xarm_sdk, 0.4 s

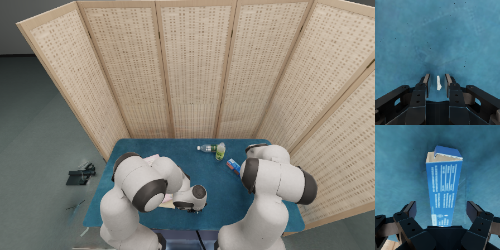R 454 -392 80, 33 27 -91, -63 77 0, 78. L 202 -38 20, 2 1 -100, 40 -92 -1, 24. Camera -101 -14 1144, 68 5 -73, 5 -100 -2
right.set_servo_cartesian([453.5, -392.3, 80.0, 179.9, 25.0, -140.7])
right.set_gripper_position(776)
left.set_servo_cartesian([202.1, -38.2, 20.0, -179.7, -1.4, 23.5])
left.set_gripper_position(238)

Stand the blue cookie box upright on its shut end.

right.set_servo_cartesian([453.6, -392.3, 80.0, 179.9, 25.1, -140.6])
left.set_servo_cartesian([197.6, -42.5, 13.5, -179.8, 0.6, 24.3])
left.set_gripper_position(0)
